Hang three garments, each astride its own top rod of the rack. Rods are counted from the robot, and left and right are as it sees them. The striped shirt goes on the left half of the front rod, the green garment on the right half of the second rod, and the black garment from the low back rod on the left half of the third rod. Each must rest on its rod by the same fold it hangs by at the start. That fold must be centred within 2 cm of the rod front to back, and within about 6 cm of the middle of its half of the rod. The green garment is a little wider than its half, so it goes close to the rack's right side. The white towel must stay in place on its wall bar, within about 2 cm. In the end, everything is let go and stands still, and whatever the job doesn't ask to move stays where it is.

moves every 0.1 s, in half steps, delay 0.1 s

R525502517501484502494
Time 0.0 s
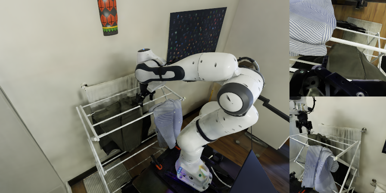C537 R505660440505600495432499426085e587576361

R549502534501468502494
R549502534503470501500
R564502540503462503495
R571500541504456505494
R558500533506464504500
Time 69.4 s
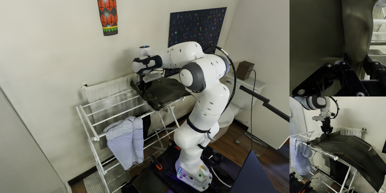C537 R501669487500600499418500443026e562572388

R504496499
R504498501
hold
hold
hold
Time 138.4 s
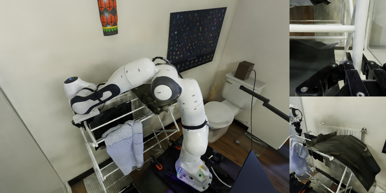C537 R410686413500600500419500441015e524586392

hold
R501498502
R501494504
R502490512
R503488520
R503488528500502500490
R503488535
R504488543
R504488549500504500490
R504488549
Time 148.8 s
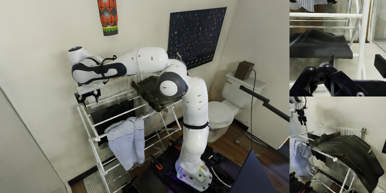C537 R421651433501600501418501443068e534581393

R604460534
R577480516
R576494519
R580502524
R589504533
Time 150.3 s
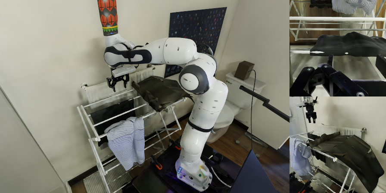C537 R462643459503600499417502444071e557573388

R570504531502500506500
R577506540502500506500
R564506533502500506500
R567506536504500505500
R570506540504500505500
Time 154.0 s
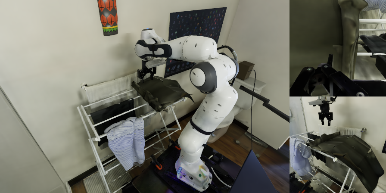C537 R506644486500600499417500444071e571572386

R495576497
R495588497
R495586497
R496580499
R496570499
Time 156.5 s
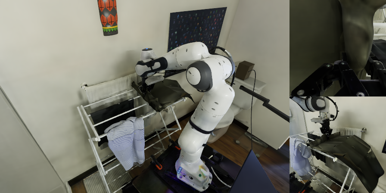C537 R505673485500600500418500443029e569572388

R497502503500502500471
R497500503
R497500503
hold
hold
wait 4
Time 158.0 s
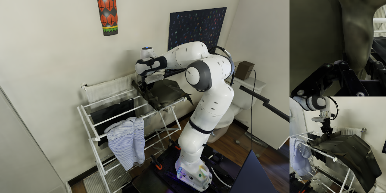C537 R504669487499600501416500445029e568572389

R535370503
R537366504497494499490
R549370509499492496490
R560374514498492494490
R580382530499492492490
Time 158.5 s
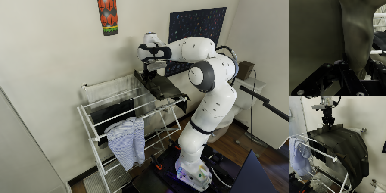C537 R509648491498600501415499447029e571572387

R597386543502492489490
R612390555504492486490
R620394561503492484490
R621396565503492484490
R620398567502494482490
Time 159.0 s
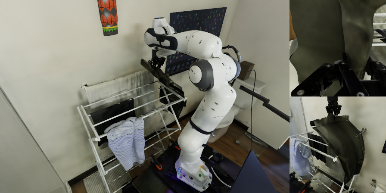C537 R525629500501600504416503446029e572572389

R618396568502494482490
R616394568502494482490
R613388567506494479490
R613382565507494477490
R605374553514496466490
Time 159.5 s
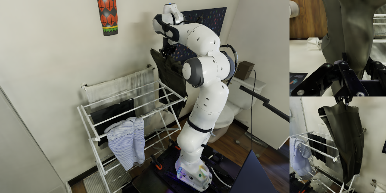C537 R545612513507599508416510446029e568573395

R598368541519496458490
R587368527523498450490
R582368517525498449490
R577368508525498449490
R577368504527498449490
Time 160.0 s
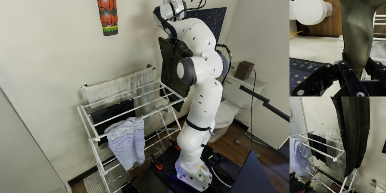C537 R560591522530593523422538450029e564575400

R572366501527498449490
R567364498528496451490
R554356497530492452490
R544352494530488452490
R537348490530486452490
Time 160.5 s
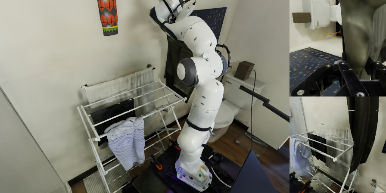C537 R570568525556574538438568460029e563574398

R532346487530486452490
R517354482528478457490
R503364478527470461490
R477394470518458473490
R459422461511448482490
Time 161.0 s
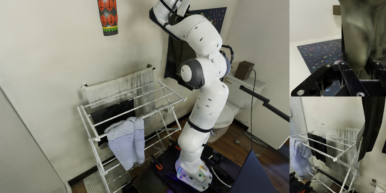C537 R571543525567549556461587470029e566573393

R447446455503442491490
R442460452499440492490
R437468452498440494490
R432476453496438495490
R430478454495438497490
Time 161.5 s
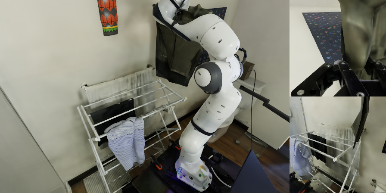C537 R559533520547545576475589463029e576572384

R427478453495438497490
R425480453497438497490
R424482456496438495490
R423488460496438495490
R420492464498440494490
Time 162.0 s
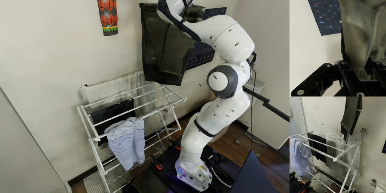C537 R542530513516548586489588453029e585573380

R419496466499440496490
R416498465499440496490
R414500466499440496490
R414498466498440494490
R442496473501454496490
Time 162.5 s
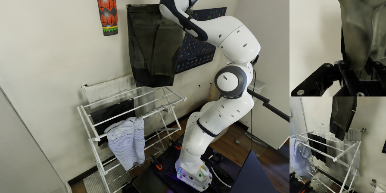C537 R525530508486551585506586449029e591575381

R449496475503458495490
R454494477503460497490
R454494477503462497490
R469492483503470497490
R473492484503474497490
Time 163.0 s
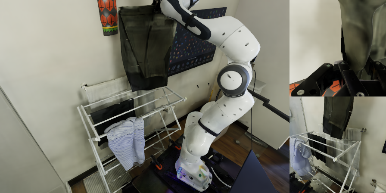C537 R513531505468553579518585450029e593576384

R478490486503476497490
R480486486504476499490
R484484489504478499490
R486484490506480498490
R488484489506482498490
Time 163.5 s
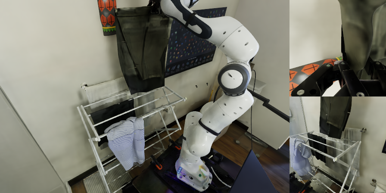C537 R507532503460554574524584452029e594576387

R488484489506482498490
R488484489504482499490
R495482491504486499490
R501482496504490501490
R505482496506492498490
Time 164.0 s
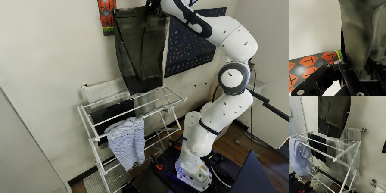C537 R504532502455554571528584453029e594576388

R507484496506494498490
R507484496506494498490
R507484496506494498490
R507486496504494501490
R506490498
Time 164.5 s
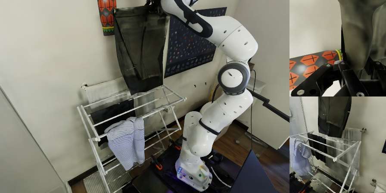C537 R504531502454554571529584455029e594576389

R504496499
hold
hold
R496502499
R496504501
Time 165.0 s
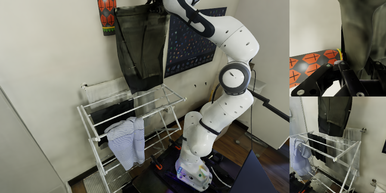C537 R505530501452553570529585456029e595577389

R498504501
hold
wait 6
R503516501
R503528501
R502538499
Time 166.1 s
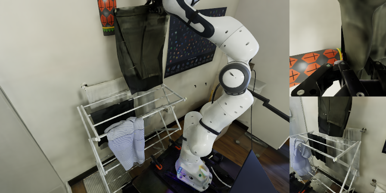C537 R504531502452553570530585456029e595577389

R504530499
R505526496
R506522494
R508522493
R508522493
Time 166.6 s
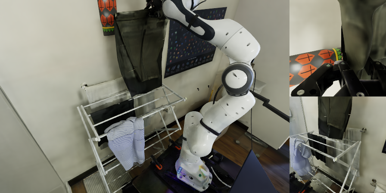C537 R504536502451553569530585456029e598578388

R508520493
R508520493
R506514492
R506508492
R508502493
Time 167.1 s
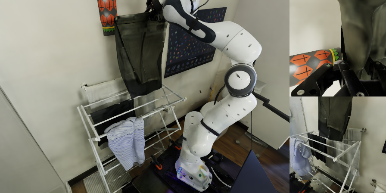C537 R504540502451553569530585456029e600579387

R508500493502506499490
R509498495502506499490
R507498496
R503500497
hold
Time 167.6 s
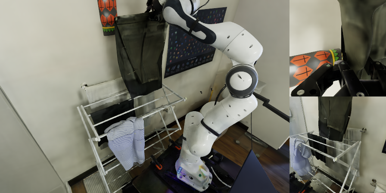C537 R504540501452553570529585456029e601579386

hold
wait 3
R509504490
R519508481499500496490
R525520475496500495490
R530532471492500494490
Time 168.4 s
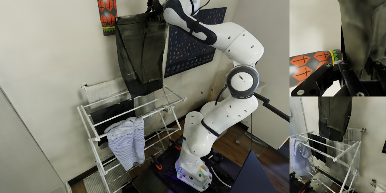C537 R505540501453553571529585456028e602579386

R526550477487500492490
R521562482484500491490
R522564478478498484490
R523562469470498481490
R526548458464498476490
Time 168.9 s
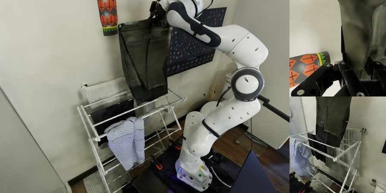C537 R510549497457561567533580449028e605581384

R526534451463496477490
R518516454465494478490
R506504468476494485490
R500500475478494486490
R499500477481494487490
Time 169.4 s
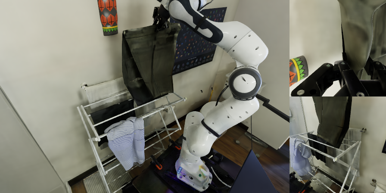C537 R516555491466576555540565436028e603580384

R499502477481492487490
R499500479482492489490
R501500478482492489490
R502500480482492489490
R500500481482492491490
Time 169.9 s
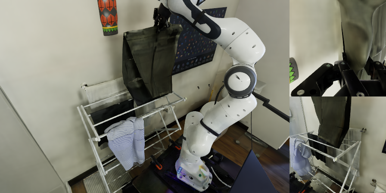C537 R518557487471583548544556430028e598578385

R496496487487490494490
R493496492490490495490
R491494492492490496490
R492496494493492498490
R492496494495492497490
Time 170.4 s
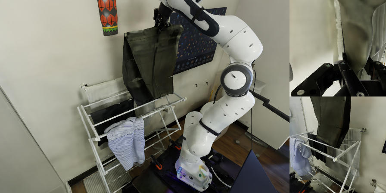C537 R519557486473585545545552428028e596577386

R492496494495492497490
R492496494496492499490
R494496496
R497496497
hold
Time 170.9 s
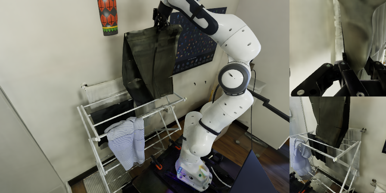C537 R518557485472587542548550428028e594576388

hold
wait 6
R495512510
R489524518
R484538522
R481548525
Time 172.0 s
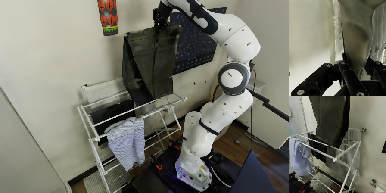C537 R518558486473587541549549428028e594576388

R480556522500500500490
R484562516
R491546510
R496544506501502502490
R501540502
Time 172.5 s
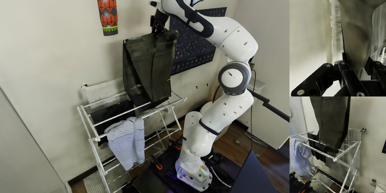C537 R515567488474589539551546427028e595577388

R503540501501504502490
R503530503
R503526503501504502490
R503522503501504502490
R503522503500506500490
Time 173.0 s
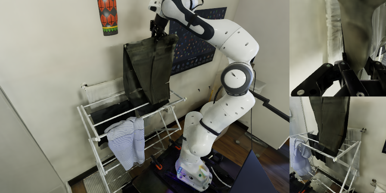C537 R515572488475590536552544427028e597577388

R503524503
R503524501499506498490
R504526501
R504520501
R507514502
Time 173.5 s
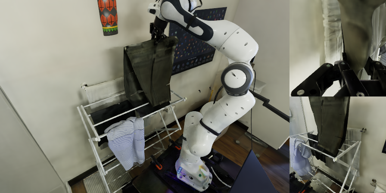C537 R515576488476591534553542426028e598578388

R507508502
R507504502
R505504503
R505504503
R503504503
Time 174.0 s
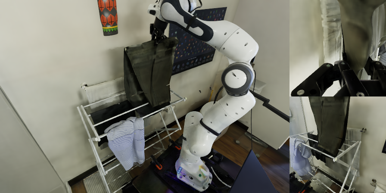C537 R515577488477591534552541425028e598578388

hold
hold
hold
hold
hold
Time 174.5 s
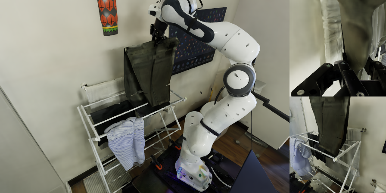C537 R516577488477590536550543425028e599578387

hold
hold
R505516496492500494490
R508534491484500491490
R514548480478500486490
R517558475476498485490
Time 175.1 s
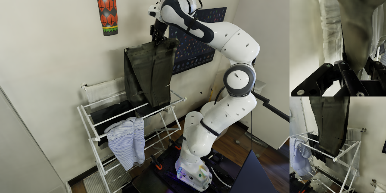C537 R516579487479591534551540424028e599578387

R516558467474498486490
R517558463475498487490
R516562465475498489490
R514568468478498491490
R512578473478498492490
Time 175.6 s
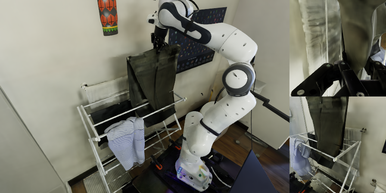C537 R519590484487596525554528420028e599578387

R509584476481498494490
R508588478482498496490
R504588482482498498490
R502586487485500501490
R500586487487500500490
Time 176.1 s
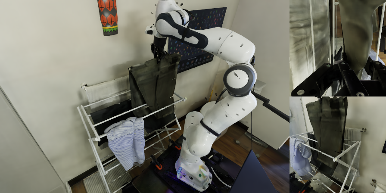C537 R521605481493598516555517419028e601579387

R501560489491500503490
R501554489492498503490
R500548494493498504490
R501548496495500504490
R503536497
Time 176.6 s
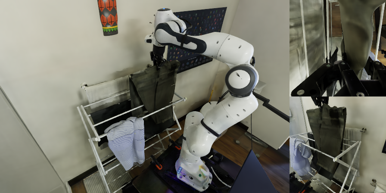C537 R521616480494599513556514418028e603580387

R503532497
R503526497
R504524499
R506524498
R506522500
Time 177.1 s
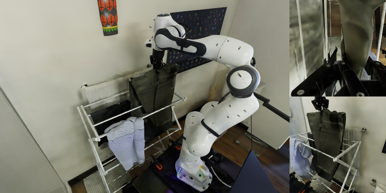C537 R520622480494599512556513418028e604580387

R506522500
R506522500496500501490
R504516501
R504510501
R504504501
